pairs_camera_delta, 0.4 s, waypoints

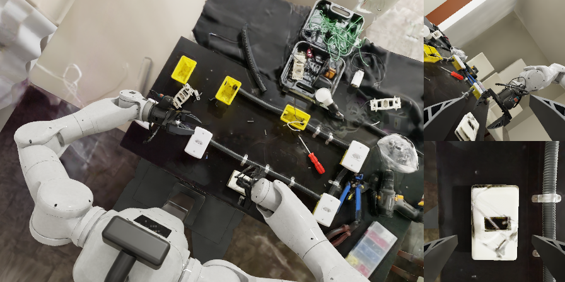R 146 182 1060, -15 5 99, 47 -88 12, 88. L -60 -48 955, 94 32 -14, -27 41 -87, 88. Camera 1150, 0 -11 -99

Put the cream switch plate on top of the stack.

R: position x=+5 y=-5 z=-65 rotation rx=+0.4 ry=-0.2 rz=+0.2 grip=+1 | L: position x=+0 y=+0 z=+0 rotation rx=+0.0 ry=+0.0 rz=+0.0 grip=+1
